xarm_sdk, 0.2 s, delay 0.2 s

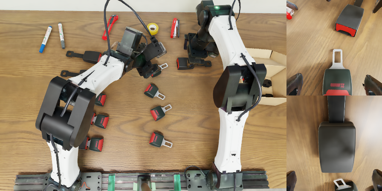R 481 -190 68, -1 18 -98, -100 -4 1, 84. L 448 -46 85, 32 -65 -68, -91 -42 -3, 72. Camera 60 28 788, 33 -4 -94, -2 -100 3
right.set_servo_cartesian([480.6, -189.6, 67.7, 179.6, 10.2, -87.5])
right.set_gripper_position(754)
left.set_servo_cartesian([447.8, -46.4, 84.9, -177.8, -46.7, -66.9])
left.set_gripper_position(645)

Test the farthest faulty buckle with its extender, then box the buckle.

right.set_servo_cartesian([475.3, -195.5, 24.6, 178.7, 10.2, -87.2])
left.set_servo_cartesian([442.7, -46.1, 18.6, -180.8, -43.9, -64.9])
left.set_gripper_position(648)
